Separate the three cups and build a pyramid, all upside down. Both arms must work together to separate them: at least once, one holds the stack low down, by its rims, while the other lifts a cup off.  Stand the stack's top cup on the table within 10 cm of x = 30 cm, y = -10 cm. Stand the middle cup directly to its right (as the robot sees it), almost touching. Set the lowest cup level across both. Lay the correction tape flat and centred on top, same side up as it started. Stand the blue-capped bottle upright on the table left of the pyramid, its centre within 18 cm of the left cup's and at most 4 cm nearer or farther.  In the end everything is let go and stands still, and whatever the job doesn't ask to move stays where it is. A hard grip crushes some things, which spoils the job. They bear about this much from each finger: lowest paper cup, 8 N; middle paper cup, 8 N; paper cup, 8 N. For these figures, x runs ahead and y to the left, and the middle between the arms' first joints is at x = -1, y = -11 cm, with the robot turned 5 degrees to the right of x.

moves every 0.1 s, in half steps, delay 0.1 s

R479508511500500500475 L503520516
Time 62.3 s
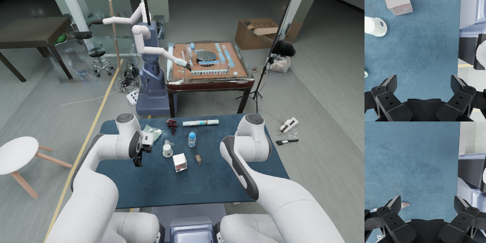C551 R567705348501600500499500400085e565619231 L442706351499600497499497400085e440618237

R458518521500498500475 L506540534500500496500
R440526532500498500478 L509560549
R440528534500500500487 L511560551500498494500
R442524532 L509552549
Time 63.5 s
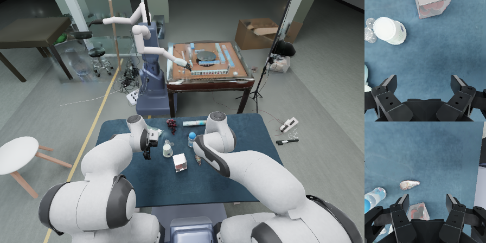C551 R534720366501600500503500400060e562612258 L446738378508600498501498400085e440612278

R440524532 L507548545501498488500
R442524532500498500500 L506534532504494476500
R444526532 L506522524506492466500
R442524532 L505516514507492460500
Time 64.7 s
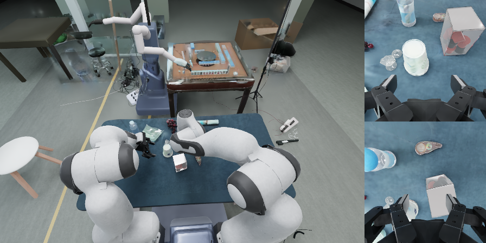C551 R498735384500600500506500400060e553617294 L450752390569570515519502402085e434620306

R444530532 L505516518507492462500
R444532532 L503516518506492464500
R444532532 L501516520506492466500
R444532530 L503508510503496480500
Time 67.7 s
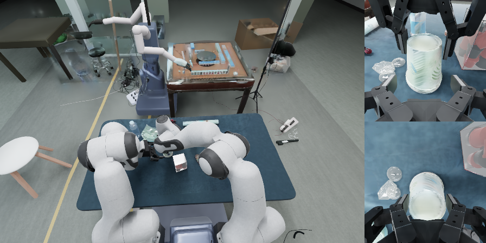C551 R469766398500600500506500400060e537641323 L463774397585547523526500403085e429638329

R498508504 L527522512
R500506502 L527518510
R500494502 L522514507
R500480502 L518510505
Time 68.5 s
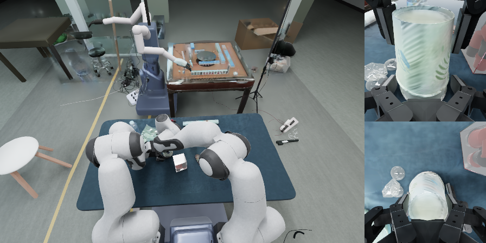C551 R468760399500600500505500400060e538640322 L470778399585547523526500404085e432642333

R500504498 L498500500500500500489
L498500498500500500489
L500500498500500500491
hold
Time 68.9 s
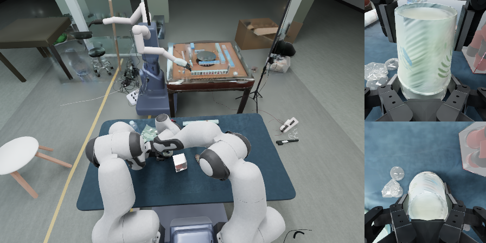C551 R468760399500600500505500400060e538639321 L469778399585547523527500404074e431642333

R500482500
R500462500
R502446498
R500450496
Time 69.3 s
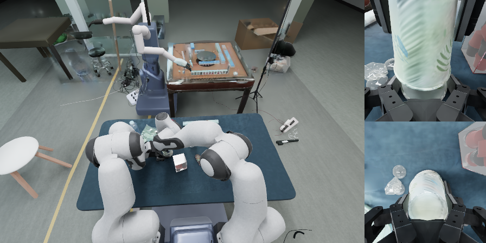C551 R468754399500600500505500400060e539638320 L469778399585547523526500404074e431642333

R500466498
R502484498
R502484498
R502482498
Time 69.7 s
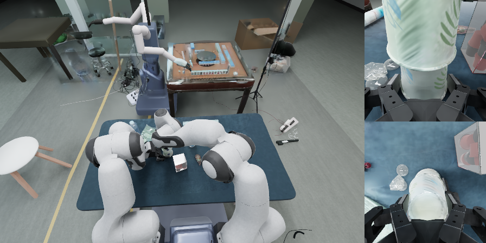C551 R468749399500600500505500400060e540635318 L469778399585547523526500404074e431642333

R500480498
R502482498
R502486498
R502484498
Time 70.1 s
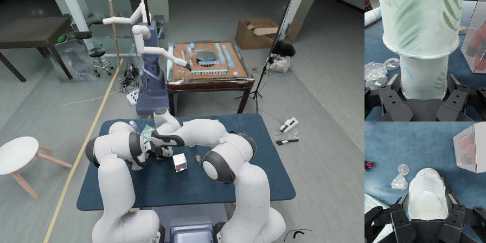C551 R468746399500600500505500400060e540634317 L469778399585547523526500404074e431642333

R500484498
R500490496
R500496496
hold
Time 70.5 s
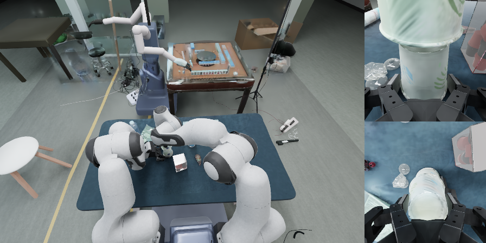C551 R468744399500600500505500400060e541633315 L469778399585547523526500404074e431642333

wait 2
R509480481
R519460463
R526454446
R526464442
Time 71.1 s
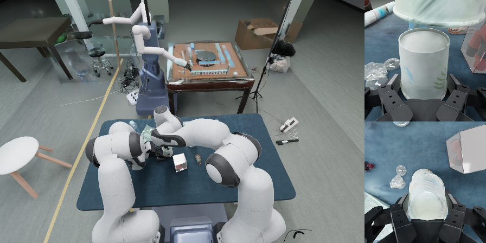C551 R471737393500600500505500400060e543628310 L469778399585547523526500404074e431642333

R526490440
R526498440
R528500438
R528498438
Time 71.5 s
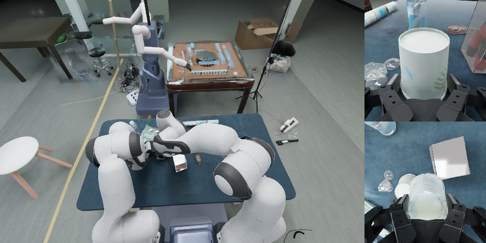C551 R476736380500600500505500400060e547621300 L469778399585547523526500404074e431642333

R528500438
R528500438
R526500438
R526500438
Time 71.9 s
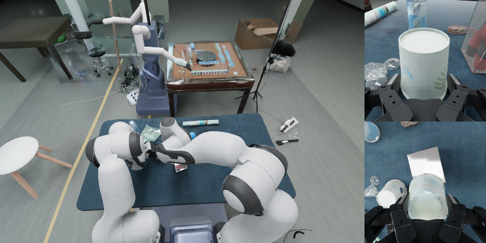C551 R482736368500600500505500400060e550616289 L469778399585547523526500404074e431642333

R528500438
R528500438
R526498440
R524500437
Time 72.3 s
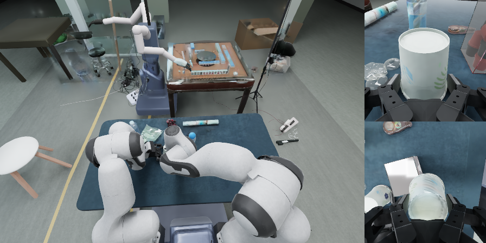C551 R487735355500600500505500400060e554613277 L469778399585547523526500404074e431642333

R524510439
R526518442
R519538457
R514552469
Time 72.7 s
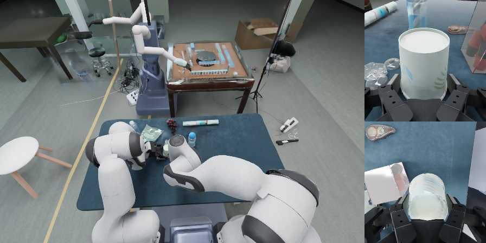C551 R493739343500600500506500400060e555612270 L469778399585547523526500404074e431642333

R505566484
R503570492
R500568498
R500562498
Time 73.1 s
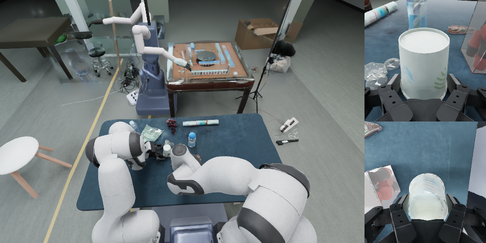C551 R494753340500600499506499400060e553613275 L469778399585547523526500404074e431642333

R500538500
R498530500
R500526502
R500534500
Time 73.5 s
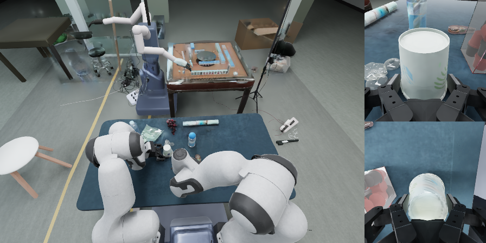C551 R494760340500600500506500400060e551614283 L469778399585547523526500404074e431642333

R500528502
R500518504
R498514502
R498516500
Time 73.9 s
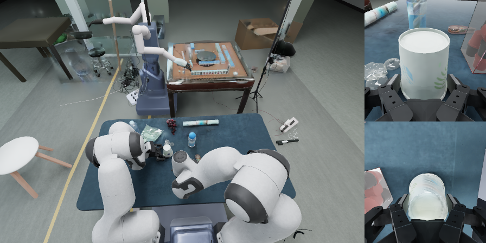C551 R494765340500600500506500400060e549616288 L469778399585547523526500404074e431642333

R498516502
R498514502
R498514502
R500510502
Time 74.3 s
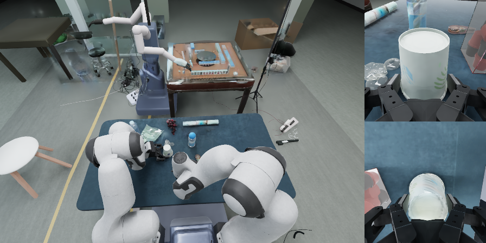C551 R494768340500600500506500400060e548617291 L469778399585547523527500404074e431642333

R498504502
hold
hold
hold
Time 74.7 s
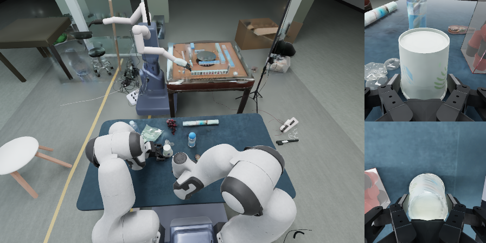C551 R494768340500600500506500400060e548617292 L469778399585547523527500404074e431642333

hold
R500500502500500500511
R500500502500500500511
R500468500500500500508
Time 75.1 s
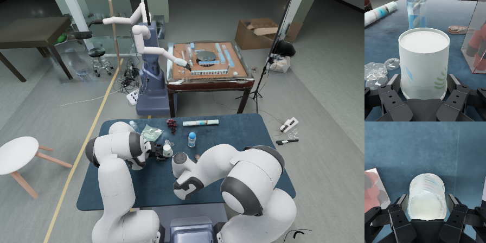C551 R494768340500600500505500400070e549616289 L469778399585547523527500404074e431642333

R500438500
R502400498
R502390494
R495412510
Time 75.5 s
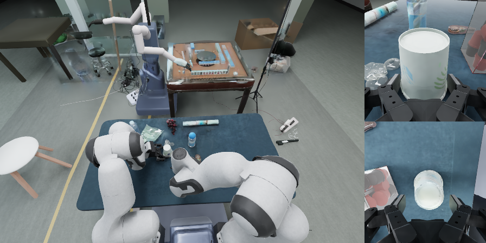C551 R494751340500600501505501400071e552613278 L469778399585547523527500404074e431642333

R486436529
R479476551496500500487
R478496561498500500487
R474506564498500500490
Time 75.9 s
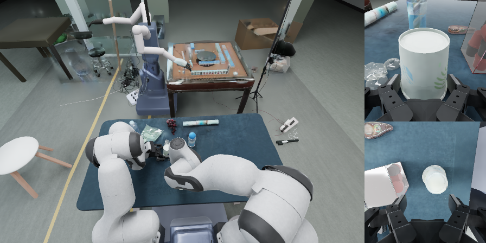C551 R490743349500600500505500400059e554613275 L469778399585547523527500404074e431642333

R472504562
R472500562
R474500562
R474500560
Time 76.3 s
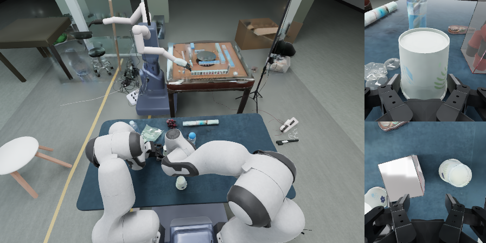C551 R484743362500600499505500400058e551616288 L469778399585547523527500404074e431642333

R474500562
R472502562
R472504562
R472510560
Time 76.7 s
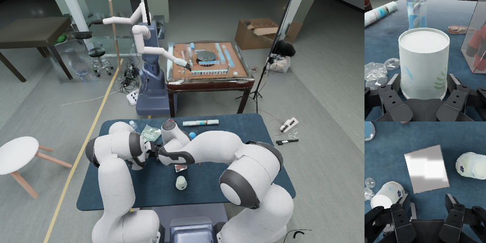C551 R479744374500600499505499400058e548620299 L469778399585547523527500404074e431642333

R472512560
R472518560
R474520558
R484512535
